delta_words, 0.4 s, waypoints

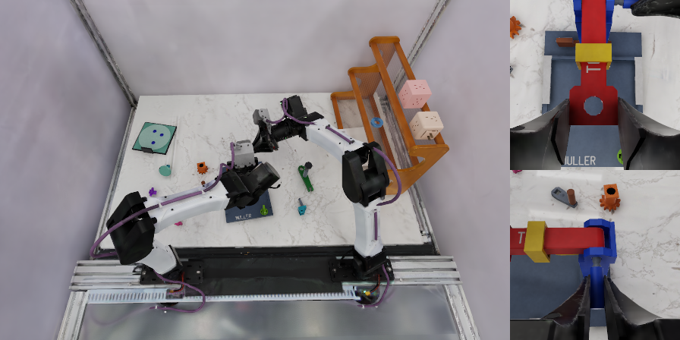R -16 805 552, -93 34 -15, -16 0 99, 12. L -45 806 442, -13 56 82, 98 -2 18, 41. Camera 953, -1 87 50, 100 1 0

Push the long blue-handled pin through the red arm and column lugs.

R left 12 down 5 near 21 tipnear 3 ccw 4 tipleft 2 close 12 L tipaway 0 close 41
